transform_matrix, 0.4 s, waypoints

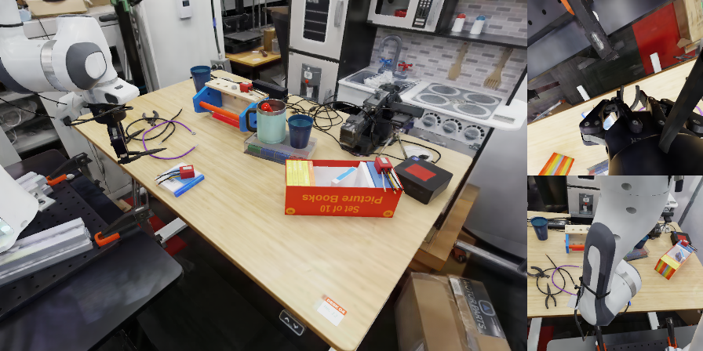R 296 147 70, -2 -2 -100, 41 91 -2, 46. Camera 55 -589 533, 58 52 -63, 66 -75 -1
matrix: -0.913 0.407 -0.020 0.296 0.407 0.913 -0.016 0.147 0.012 -0.023 -1.000 0.070; gripper: 0.046

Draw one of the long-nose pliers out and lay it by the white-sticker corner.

matrix: -0.916 0.401 -0.003 0.310 0.401 0.916 0.002 -0.025 0.003 0.000 -1.000 0.087; gripper: 0.005
